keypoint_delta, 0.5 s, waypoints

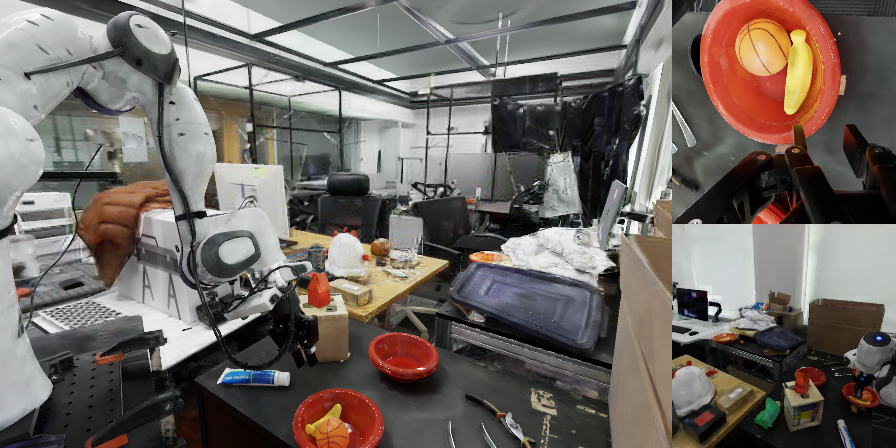R -67 424 620, 38 90 -22, -75 44 49, 33. Camera 551, 0 20 98, 100 1 0

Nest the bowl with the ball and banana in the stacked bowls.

R480494492490505494484505502
